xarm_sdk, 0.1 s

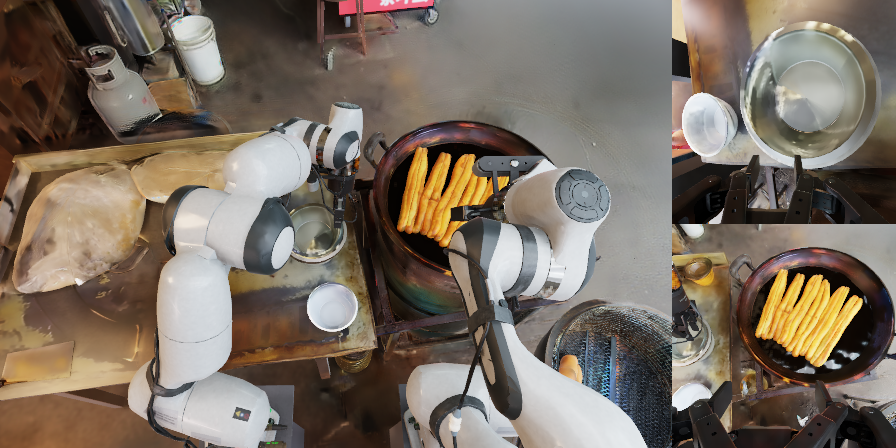R 348 -304 448, 48 1 -88, 0 -100 -2, 90. L 519 2 164, -36 10 -93, 93 -1 -36, 42. Camera -95 -13 1162, 52 2 -86, -1 -100 -2
right.set_servo_cartesian([348.4, -303.9, 447.7, -178.9, -28.4, -0.7])
right.set_gripper_position(850)
left.set_servo_cartesian([519.4, 2.0, 163.7, -158.5, -4.8, 87.3])
left.set_gripper_position(394)

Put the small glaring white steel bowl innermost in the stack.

left.set_servo_cartesian([461.4, -5.1, 164.4, -159.2, -3.2, 79.9])
left.set_gripper_position(400)
